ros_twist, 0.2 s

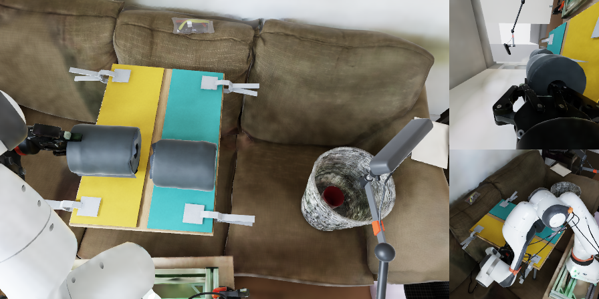R 372 120 665, -1 -100 0, 0 0 -100, 46. Camera 3 -204 1413, 43 -6 -90, -1 -100 6

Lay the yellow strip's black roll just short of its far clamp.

twist: {linear: {x: 0.220, y: -0.010, z: 0.014}, angular: {x: 0.00, y: 0.00, z: 0.00}}
gripper: {position: 0.007}
